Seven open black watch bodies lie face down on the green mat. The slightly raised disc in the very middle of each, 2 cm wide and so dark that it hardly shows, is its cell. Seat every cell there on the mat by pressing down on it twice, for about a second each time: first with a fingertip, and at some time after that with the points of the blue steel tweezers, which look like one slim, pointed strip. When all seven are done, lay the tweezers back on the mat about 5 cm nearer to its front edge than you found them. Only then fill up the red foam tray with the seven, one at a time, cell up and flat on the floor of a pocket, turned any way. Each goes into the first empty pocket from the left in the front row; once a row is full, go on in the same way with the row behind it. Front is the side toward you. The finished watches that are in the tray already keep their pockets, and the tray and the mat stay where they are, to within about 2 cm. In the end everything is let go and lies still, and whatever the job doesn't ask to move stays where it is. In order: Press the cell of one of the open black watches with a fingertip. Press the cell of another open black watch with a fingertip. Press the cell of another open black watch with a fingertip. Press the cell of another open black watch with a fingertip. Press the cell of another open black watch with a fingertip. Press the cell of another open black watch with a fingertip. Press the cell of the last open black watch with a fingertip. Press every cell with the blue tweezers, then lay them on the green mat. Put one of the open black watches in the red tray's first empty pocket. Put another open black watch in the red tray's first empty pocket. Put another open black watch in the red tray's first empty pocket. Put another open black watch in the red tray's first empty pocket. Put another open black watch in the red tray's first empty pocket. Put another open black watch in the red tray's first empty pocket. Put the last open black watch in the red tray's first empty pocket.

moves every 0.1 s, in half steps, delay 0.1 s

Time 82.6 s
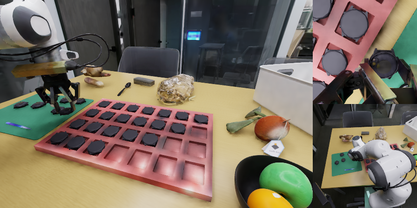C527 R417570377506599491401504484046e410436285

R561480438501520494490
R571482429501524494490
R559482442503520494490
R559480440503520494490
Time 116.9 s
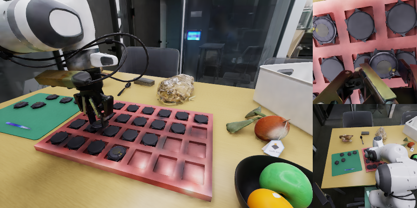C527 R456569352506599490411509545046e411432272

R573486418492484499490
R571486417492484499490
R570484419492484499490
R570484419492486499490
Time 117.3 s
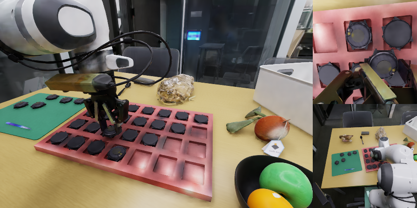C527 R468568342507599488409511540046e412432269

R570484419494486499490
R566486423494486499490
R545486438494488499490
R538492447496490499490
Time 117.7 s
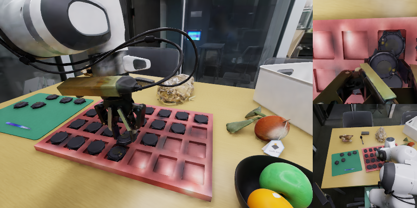C527 R479568333509599486407513535046e414432268

R531494454498492500490
R530498458
R528498462
R520500471
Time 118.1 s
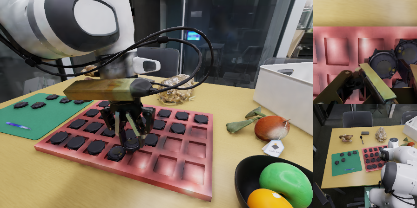C527 R484568328509599485407513533046e414432267

R516502474
R513506478
R513508478
R515510478
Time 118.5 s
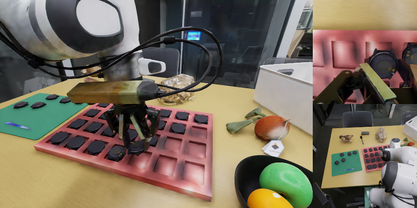C527 R487568325509599486407513533046e415432266

R515512480
R513514482
R508512485
R506508487
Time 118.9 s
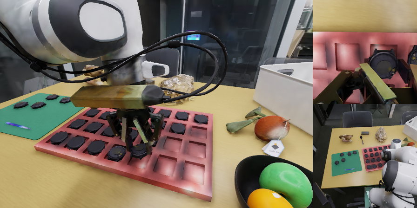C527 R488569324509599486407513533046e416432267

R504506488
R503502490
R503502490
R503500490
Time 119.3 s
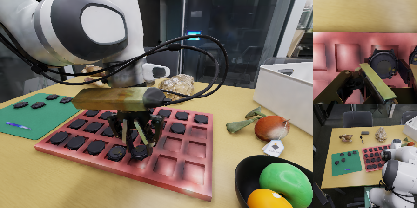C527 R489570323509599486406513533046e416432267

R501500490
R499500494
R496500497
R496498501
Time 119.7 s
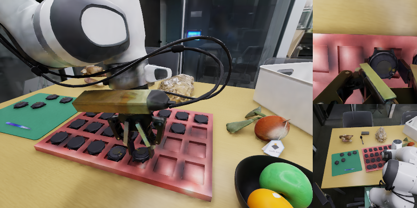C527 R489570322509599486406513531046e417432267

R496496501
R498496502
hold
hold
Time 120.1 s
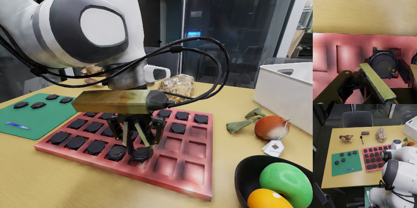C527 R489570322509599486406513531046e416432267

hold
hold
hold
hold
hold
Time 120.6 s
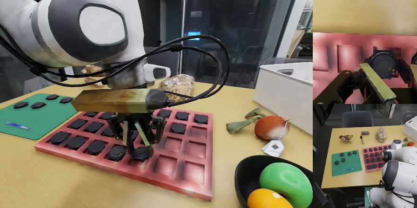C527 R489570322509599486406513531046e416432267

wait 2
R498508498
R498514498
R498520498
R502524500
R504526503
R506526503
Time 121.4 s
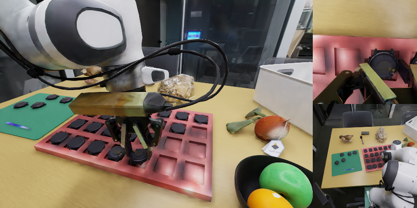C527 R488571321509599486406513531046e416432267

R507522505
R507518505
R505514509
R504512513
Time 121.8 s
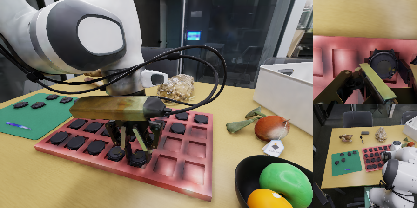C527 R488573321509599486406513530046e417433268

R499512518
R497512524
R497512522
R499514518507502505490
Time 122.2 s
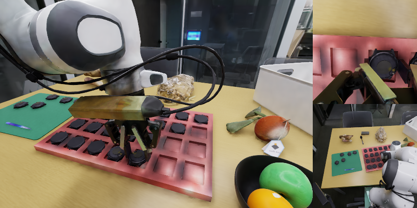C527 R487573322509599486406513531046e417433268

R502516512515502510490
R503518507522502515490
R506520501526502518490
R505520497522502515490
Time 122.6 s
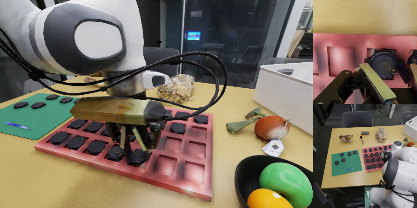C527 R487574323505600492406508532046e417433268

R504516499515500510490
R504514503509500505490
R503510507506500503490
R503510507
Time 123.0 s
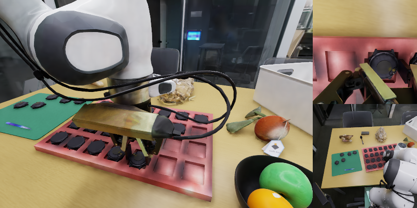C527 R487575322501600498405501532046e418433267

R503510507
R503508507
R503508505
R503508505
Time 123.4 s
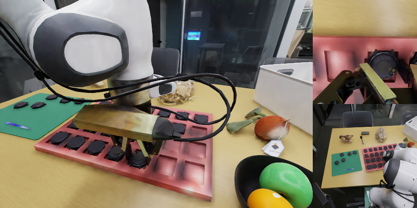C527 R487575322500600499405501533046e418433267

R503506505
R503506505
R503506505
R503502507
R503496507
R503496507
R503496507
R503496507500500500514
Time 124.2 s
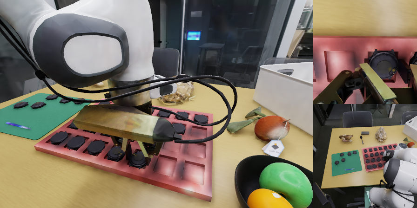C527 R487575322500600500406500533046e418433267

R503496507500500500507
R503494507500500500507
R501494506
R501468506
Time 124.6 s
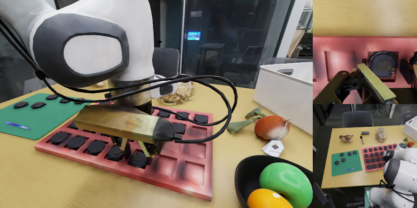C527 R487575322500600500406500533053e418433267

R501442506
R475446519498504502507
R447456529498506502507
R422474539497510504505
